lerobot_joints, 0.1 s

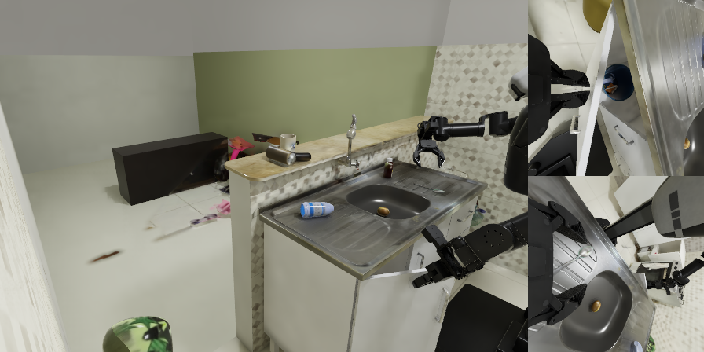R joints -67 -35 70 -65 -27 -15 97, 422 -96 804, -50 55 -67, 74 67 0, 92. L joints 74 45 37 -96 36 5 -31, 139 571 598, 51 -16 -85, -31 -95 -1, 7. Camera -187 1546 1346, 72 -60 -36, -64 -77 0
{"right_j1.pos": -66.8, "right_j2.pos": -34.9, "right_j3.pos": 70.4, "right_j4.pos": -65.3, "right_j5.pos": -26.6, "right_j6.pos": -15.5, "right_j7.pos": 96.7, "right_grip.pos": 100, "left_j1.pos": 73.5, "left_j2.pos": 45.2, "left_j3.pos": 37.1, "left_j4.pos": -95.9, "left_j5.pos": 36.2, "left_j6.pos": 5.3, "left_j7.pos": -31.2, "left_grip.pos": 8}

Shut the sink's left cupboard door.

{"right_j1.pos": -66.8, "right_j2.pos": -34.9, "right_j3.pos": 70.4, "right_j4.pos": -65.3, "right_j5.pos": -26.6, "right_j6.pos": -15.5, "right_j7.pos": 96.7, "right_grip.pos": 100, "left_j1.pos": 72.3, "left_j2.pos": 44.8, "left_j3.pos": 36.6, "left_j4.pos": -97.7, "left_j5.pos": 37.3, "left_j6.pos": 6.6, "left_j7.pos": -29.2, "left_grip.pos": 7}
